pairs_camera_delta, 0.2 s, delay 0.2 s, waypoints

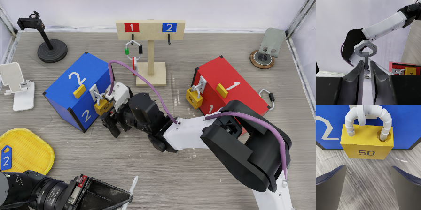R -146 28 761, -79 -26 55, 54 -73 42, 74. L -61 168 411, 94 24 -25, 9 51 85, 10. Camera 720, 2 -48 -88

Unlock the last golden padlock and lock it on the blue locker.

R: position x=-1 y=-4 z=-6 rotation rx=+1.0 ry=-0.5 rz=+0.8 grip=+1 | L: position x=+0 y=+0 z=+0 rotation rx=+0.0 ry=+0.2 rz=+0.2 grip=-10
